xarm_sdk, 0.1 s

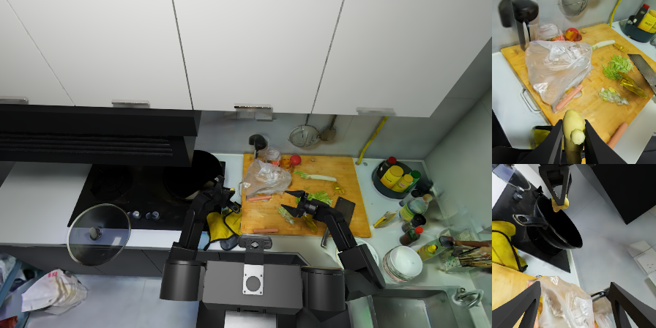R 426 -143 240, 37 92 -8, 64 -19 74, 63. L 454 100 232, 60 -64 -47, -61 -75 24, 19. Camera -183 26 1368, 57 1 -82, 4 -100 2
right.set_servo_cartesian([425.8, -143.4, 240.0, 96.5, -41.8, 153.6])
right.set_gripper_position(538)
left.set_servo_cartesian([453.7, 100.3, 232.3, 153.0, -57.8, -15.6])
left.set_gripper_position(160)

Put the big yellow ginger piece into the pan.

right.set_servo_cartesian([409.7, -211.6, 241.9, 104.1, -49.1, 139.2])
right.set_gripper_position(540)
left.set_servo_cartesian([497.9, 161.7, 206.9, 162.4, -54.4, -17.5])
left.set_gripper_position(102)
